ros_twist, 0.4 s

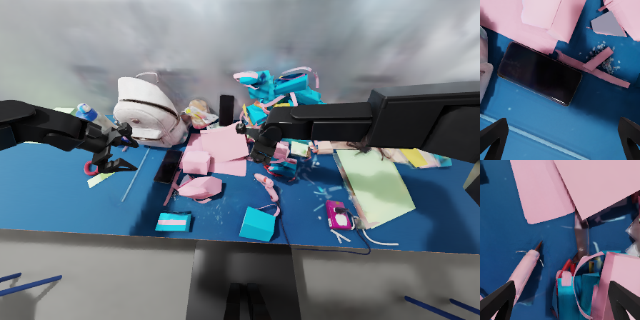R 519 -48 141, 10 15 -98, 94 -33 4, 77. L 475 376 176, 12 -40 -91, -96 -29 0, 90. Base. Camera 218 26 602, 50 0 -87, 1 -100 0

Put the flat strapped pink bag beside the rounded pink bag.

right_twist: {linear: {x: 0.058, y: -0.093, z: 0.016}, angular: {x: 0.08, y: -0.08, z: -0.20}}
right_gripper: {position: 0.078}
left_twist: {linear: {x: 0.000, y: 0.000, z: 0.000}, angular: {x: 0.00, y: 0.00, z: 0.00}}
left_gripper: {position: 0.092}
cmd_vel: {linear: {x: 0.000, y: 0.000}, angular: {z: 0.000}}
